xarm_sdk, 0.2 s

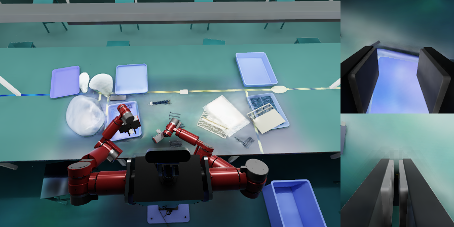R 404 54 17, 31 21 -93, 57 -82 0, 4. L 393 250 133, -17 -6 -98, -35 94 0, 35. Camera -139 6 1376, 48 -3 -88, -4 -100 1
right.set_servo_cartesian([404.2, 54.1, 16.8, 179.9, -22.1, 34.9])
right.set_gripper_position(44)
left.set_servo_cartesian([392.8, 250.3, 133.4, -179.9, -10.2, -159.8])
left.set_gripper_position(377)

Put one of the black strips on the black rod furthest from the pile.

right.set_servo_cartesian([404.3, 54.4, 17.9, 180.1, -22.5, 34.9])
right.set_gripper_position(0)
left.set_servo_cartesian([392.8, 250.2, 133.5, -180.0, -10.2, -159.8])
left.set_gripper_position(378)
